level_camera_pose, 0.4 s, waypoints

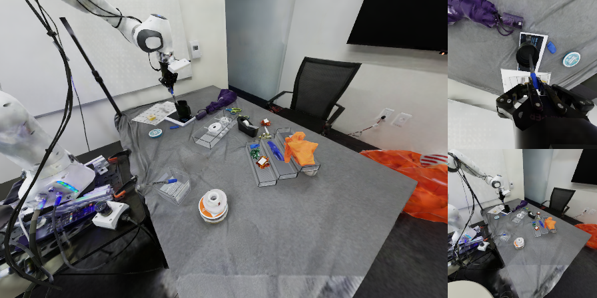R -348 324 923, -19 97 15, -50 4 -86, 17. Camera 535, -4 67 74, 100 6 0
R413581481481597515450504414017

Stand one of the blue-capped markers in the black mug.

R413586482483597517449506414000
